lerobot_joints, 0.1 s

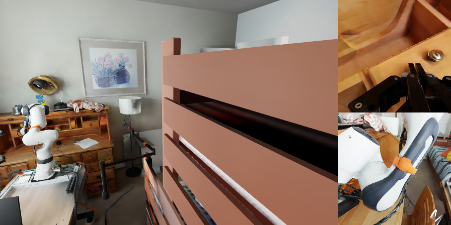R joints 19 39 10 -103 -28 189 58, 687 435 202, 57 46 -68, -8 85 51, 7. Camera -1668 -699 1016, 92 -27 -28, -28 -96 0
{"j1.pos": 18.6, "j2.pos": 39.2, "j3.pos": 10.1, "j4.pos": -102.6, "j5.pos": -28.5, "j6.pos": 189.0, "j7.pos": 58.2, "grip.pos": 8}

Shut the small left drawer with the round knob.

{"j1.pos": 16.4, "j2.pos": 32.8, "j3.pos": 11.1, "j4.pos": -109.7, "j5.pos": -29.8, "j6.pos": 189.3, "j7.pos": 58.2, "grip.pos": 53}
